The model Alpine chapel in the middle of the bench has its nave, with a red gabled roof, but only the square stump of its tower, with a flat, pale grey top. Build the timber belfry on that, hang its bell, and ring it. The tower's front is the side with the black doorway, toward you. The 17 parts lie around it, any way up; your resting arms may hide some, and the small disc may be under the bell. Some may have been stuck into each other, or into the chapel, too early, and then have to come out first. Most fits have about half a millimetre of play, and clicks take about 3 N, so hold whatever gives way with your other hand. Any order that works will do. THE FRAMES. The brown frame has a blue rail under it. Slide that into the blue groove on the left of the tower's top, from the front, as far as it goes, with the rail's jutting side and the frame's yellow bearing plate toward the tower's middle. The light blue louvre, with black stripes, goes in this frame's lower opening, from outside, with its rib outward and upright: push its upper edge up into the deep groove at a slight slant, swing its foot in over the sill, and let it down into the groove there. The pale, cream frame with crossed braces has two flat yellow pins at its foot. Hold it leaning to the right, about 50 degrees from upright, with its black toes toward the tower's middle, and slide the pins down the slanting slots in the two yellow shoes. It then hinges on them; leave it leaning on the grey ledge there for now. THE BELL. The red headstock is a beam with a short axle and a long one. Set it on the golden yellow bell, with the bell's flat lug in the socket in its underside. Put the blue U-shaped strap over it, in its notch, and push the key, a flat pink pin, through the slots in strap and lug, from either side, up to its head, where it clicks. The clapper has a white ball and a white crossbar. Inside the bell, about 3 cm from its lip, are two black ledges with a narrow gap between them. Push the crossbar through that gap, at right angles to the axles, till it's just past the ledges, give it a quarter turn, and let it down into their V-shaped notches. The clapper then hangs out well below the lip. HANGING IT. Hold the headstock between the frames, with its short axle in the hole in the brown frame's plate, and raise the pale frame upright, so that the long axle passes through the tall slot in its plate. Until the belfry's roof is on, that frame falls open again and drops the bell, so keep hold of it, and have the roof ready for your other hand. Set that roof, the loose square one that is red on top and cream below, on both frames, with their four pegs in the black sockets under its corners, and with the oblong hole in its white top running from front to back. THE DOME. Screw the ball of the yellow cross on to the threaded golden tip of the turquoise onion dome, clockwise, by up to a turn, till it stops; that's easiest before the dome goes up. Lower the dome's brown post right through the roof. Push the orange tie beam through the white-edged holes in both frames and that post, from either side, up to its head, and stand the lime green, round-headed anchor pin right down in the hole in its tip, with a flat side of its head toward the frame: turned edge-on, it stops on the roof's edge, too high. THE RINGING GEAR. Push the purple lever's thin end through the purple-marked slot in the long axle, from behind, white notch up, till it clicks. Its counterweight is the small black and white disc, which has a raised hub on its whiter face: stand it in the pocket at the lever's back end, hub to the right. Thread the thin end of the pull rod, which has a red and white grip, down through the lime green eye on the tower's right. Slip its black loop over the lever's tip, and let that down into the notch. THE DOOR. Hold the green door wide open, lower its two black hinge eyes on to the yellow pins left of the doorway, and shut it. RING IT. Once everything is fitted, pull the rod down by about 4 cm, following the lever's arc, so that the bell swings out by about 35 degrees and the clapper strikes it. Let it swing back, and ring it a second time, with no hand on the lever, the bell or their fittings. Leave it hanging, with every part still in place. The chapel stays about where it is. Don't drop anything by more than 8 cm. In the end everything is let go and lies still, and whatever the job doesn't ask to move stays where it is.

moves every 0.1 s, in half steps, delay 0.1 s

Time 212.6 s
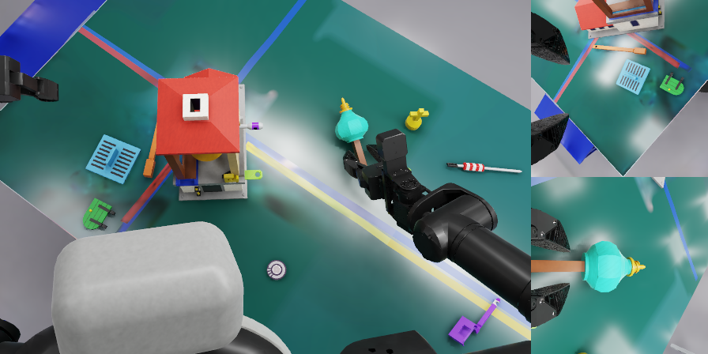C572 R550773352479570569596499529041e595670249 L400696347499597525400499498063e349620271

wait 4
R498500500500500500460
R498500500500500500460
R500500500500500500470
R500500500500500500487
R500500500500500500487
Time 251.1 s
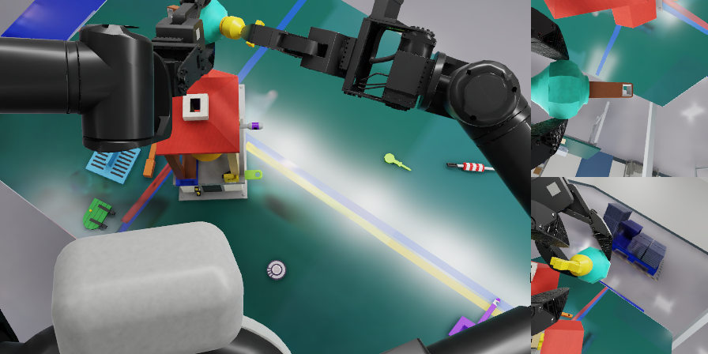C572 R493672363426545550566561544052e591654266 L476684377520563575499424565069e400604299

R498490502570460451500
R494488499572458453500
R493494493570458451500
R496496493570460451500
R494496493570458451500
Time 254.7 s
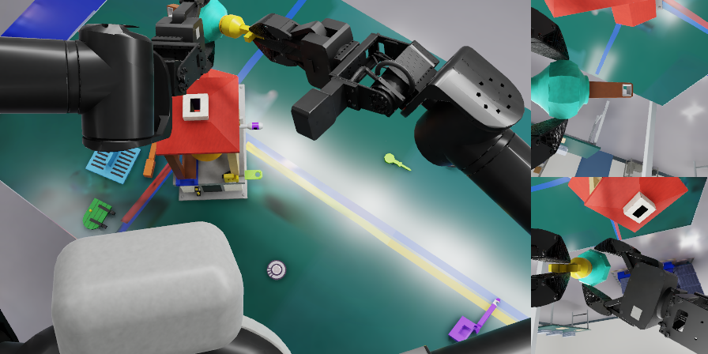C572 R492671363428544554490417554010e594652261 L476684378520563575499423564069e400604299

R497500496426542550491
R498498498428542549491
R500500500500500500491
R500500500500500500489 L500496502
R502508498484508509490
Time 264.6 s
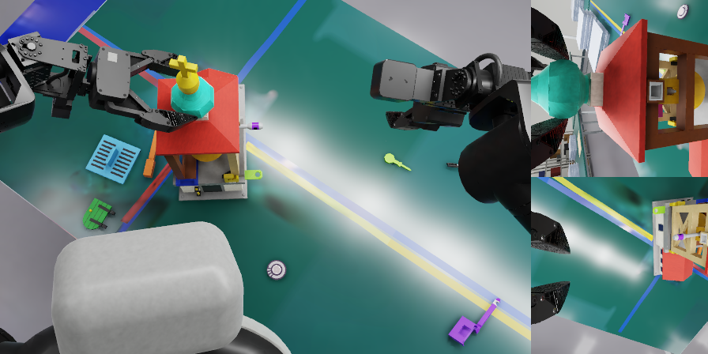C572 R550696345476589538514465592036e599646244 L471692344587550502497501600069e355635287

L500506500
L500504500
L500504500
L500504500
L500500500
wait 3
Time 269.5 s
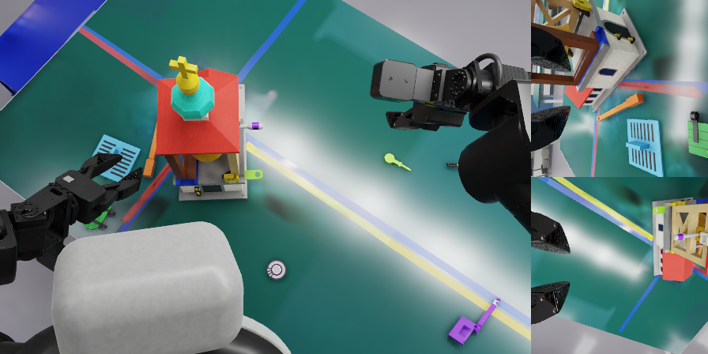C572 R550696345476589538514465592036e599646244 L432742334535566566411502545044e341655263

L502568489493482506500
L502570487493482506500
L500566498495476505500
L505562493495480505500
L508550498497486505500
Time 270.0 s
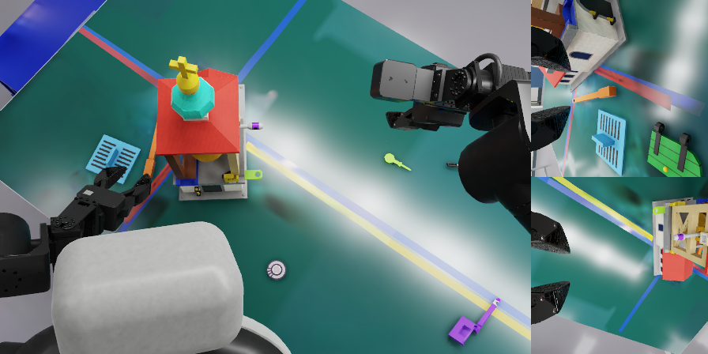C572 R550696345476589538514465592036e599646244 L431756332520570569404500528044e349658280

L507542505496490503500
L506534509498492502500
L502526510500492502500
L504522507500494500500
L503518505498494500500
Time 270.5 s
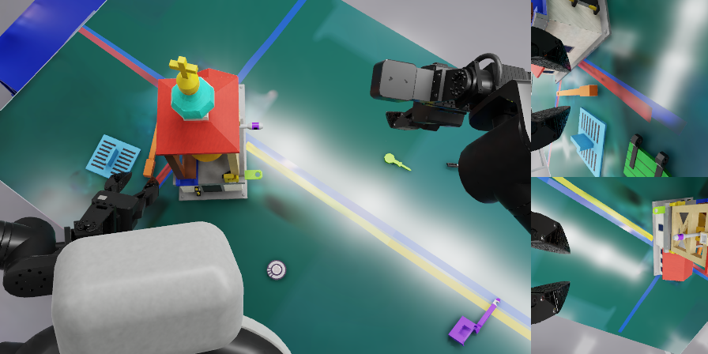C572 R550696345476589538514465592036e599646244 L431764333513572569402499520043e356665287

L501514506
L503510505500496502500
L501510506
L505512505500496500500
L501510506
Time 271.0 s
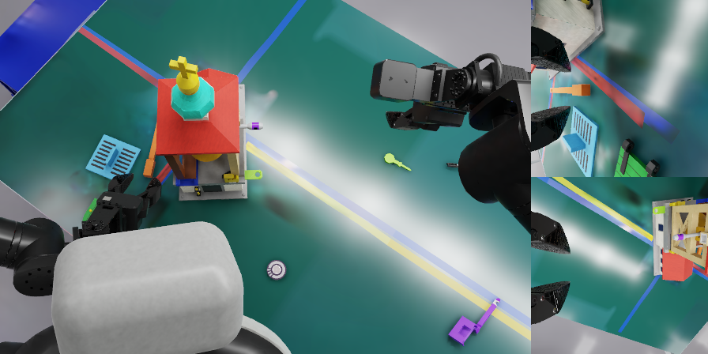C572 R550696345476589538514465592036e599646244 L431767334510572569401498516043e358667289

L503506504
L501502504
L503500504
L503500504
L501500504
L501498504
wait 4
L500512512
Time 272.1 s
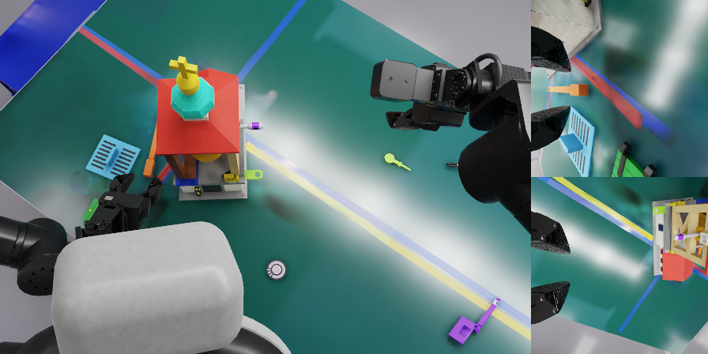C572 R550696345476589538514465592036e599646244 L432768335509572569401498516043e359669289

L502522522
L502520518
L503516514
L502516512
L502514512
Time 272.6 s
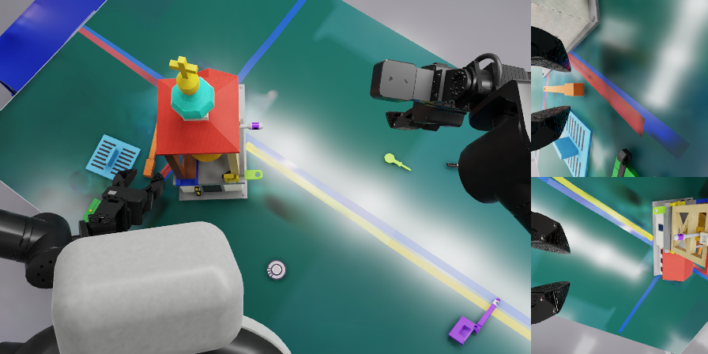C572 R550696345476589538514465592036e599646244 L432772339509572569401498516043e361670291

L502512508498500500500
L502510508
L502508508
L502508508
L501512506
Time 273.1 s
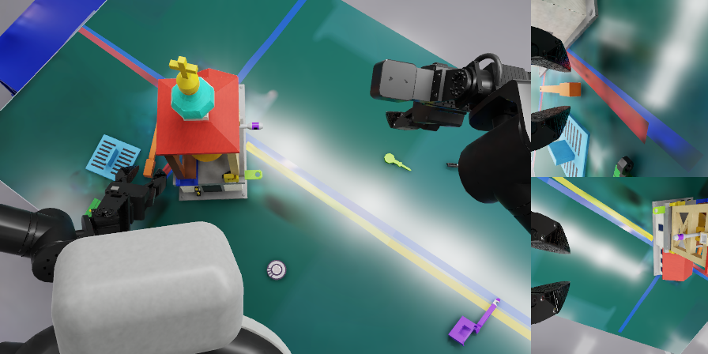C572 R550696345476589538514465592036e599646244 L432774341509572568401498516043e363671292

L501508504
hold
hold
hold
hold
L500500500500500500460
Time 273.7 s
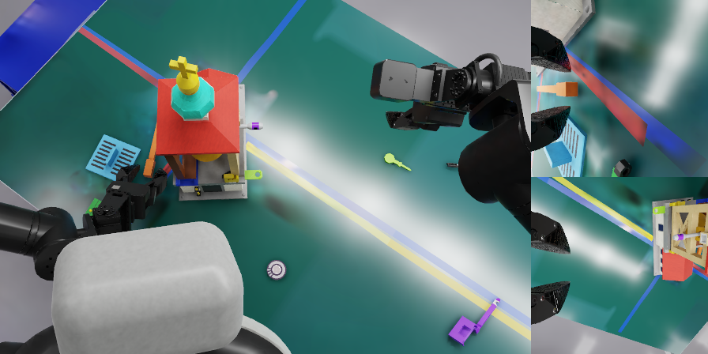C572 R550696345476589538514465592036e599646244 L432775342509572568401498516039e363671292

L500500500500500500460
L500500500500500500466
L500500500500500500484
L500500500500500500484
L500500500500500500484
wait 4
R472508493496496511496 L498470500500504500490
R444518487492492522500 L494440501500508500490
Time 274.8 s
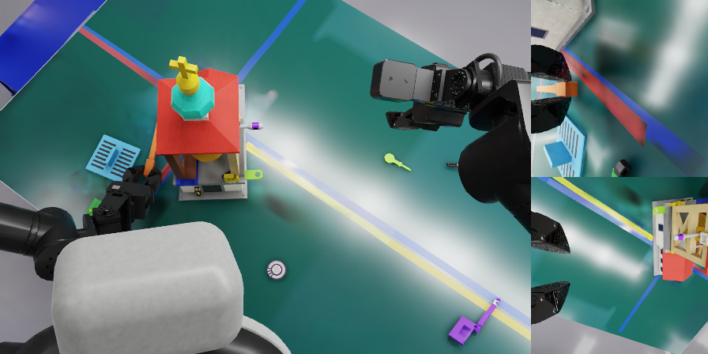C572 R547696344473589536514466593035e599646245 L433774341510573568402498517018e361669291

R464514491495496515500 L495452503
R464514491493496514500 L482464502500514498490
R445518489492492520500 L471464498500526500490
R449518490492492520500 L460462506502520502490
R453520487492494520500 L462464506502520500490
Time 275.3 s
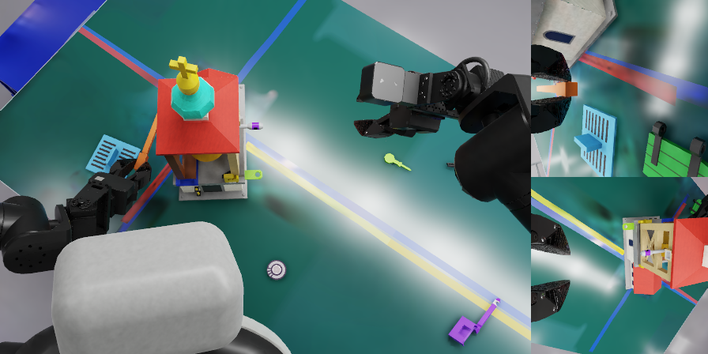C572 R534700341456585528512475596032e599647246 L428763342521572566405498532018e352659284

R442522487491492524500 L462460504500526500490
R449522488492492520500 L460464506500520500490
R451522489491494518500 L463462507502520500490
R440522486490492522500 L460462504502526500490
R450522486490494520500 L461466508502520500490
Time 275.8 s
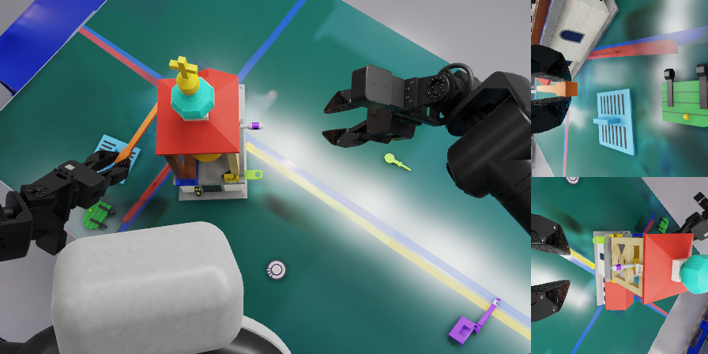C572 R518705337437575517508484598032e598650250 L420754342538573558417499556018e342653267

R453524487490494520500 L459464510502520500490
R440522488490492522500 L459460508502526500490
R449522488491494518500 L460464512504518499490
R451522488492494520500 L462460516504518499490
R442522487491492524500 L461460508502526498490
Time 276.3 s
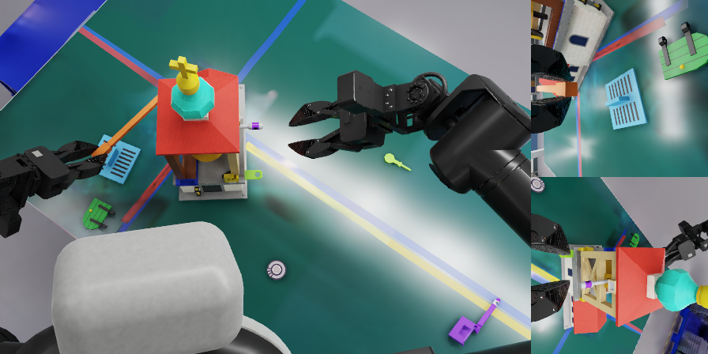C572 R505708334424565509504491600032e596655255 L413748341549573548430500571018e337654253

R451526488489494518500 L460462514504520499490
R449526490491494516500 L462466514504516499490
R441526491491494518500 L467464507502522500490
R438532488491494518500 L463464509502522500490
R468522494494496511500 L460454512502526500490
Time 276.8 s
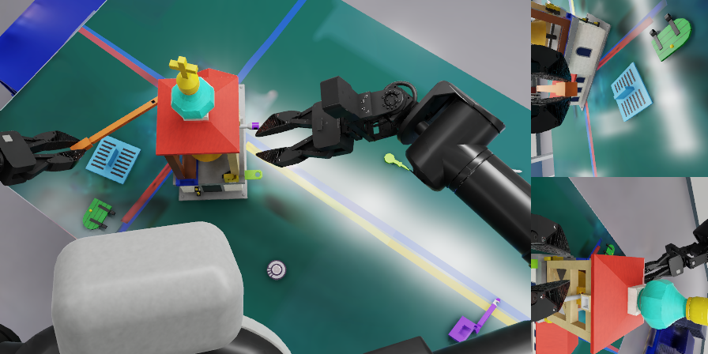C572 R490714331414551499498499600032e593661260 L405739342559571537447500585018e336656247

R494510499 L455446509502532500490
R505502503 L456438513504534499490
L464436511504534501490
L480438510502532502490
L494442509502528500490
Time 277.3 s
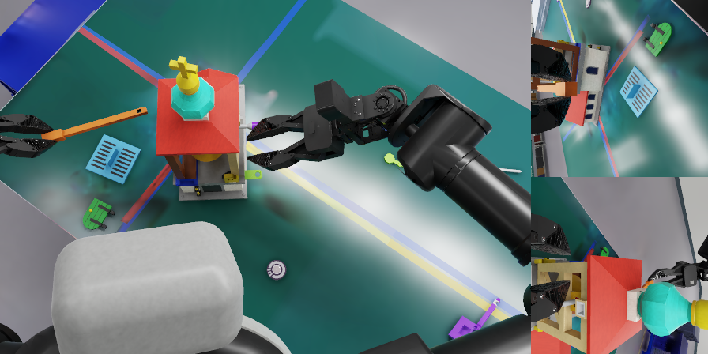C572 R489715331413549498497500600032e592663262 L397723342569571516478500598018e337653251

L500456508502522500490
L506468507502516502490
L513476504502512502490
L517478503502512500490
L513484502500510500490
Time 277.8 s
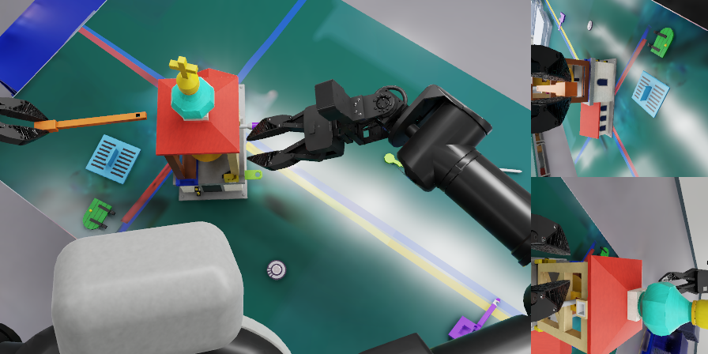C572 R489715331413549498497500600032e592663262 L399716343571570507491499600018e338650256

L509488502500508500490
L508488500
L506490501500504500490
L508490500500506500490
L509490502502506500490
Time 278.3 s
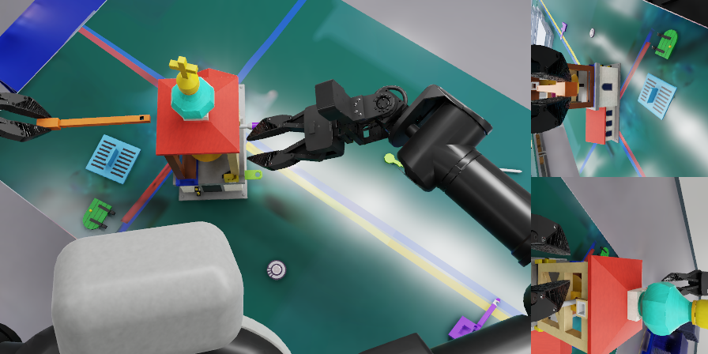C572 R489715331413549498497500600032e592663262 L401714343571570503497499600018e338648259

L506492501
L502496500
hold
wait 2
R486508501
R474514501
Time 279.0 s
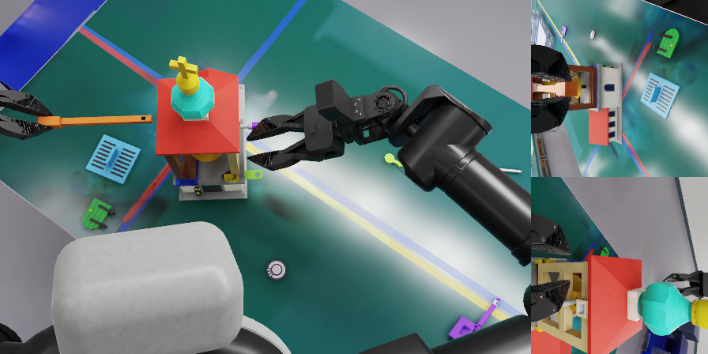C572 R488716331413549498498500600032e591663263 L402713343571570503498498600018e338648260

R469518498
R475516497
R483512497
R487510496
R487510498
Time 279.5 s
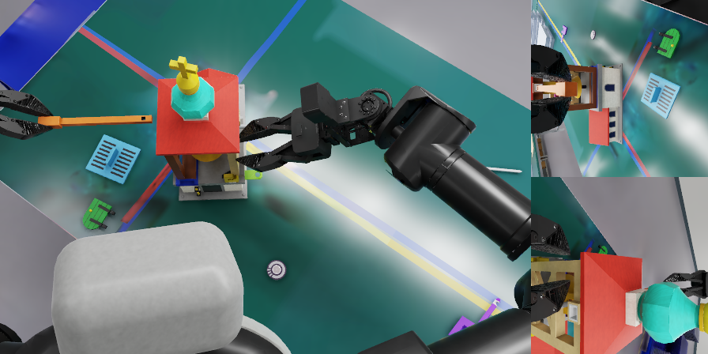C572 R484718331413549498498500600032e590665265 L402713343571570503498498600018e338648259

R485510499
R485508499
R487508498
R487510498
R491508498
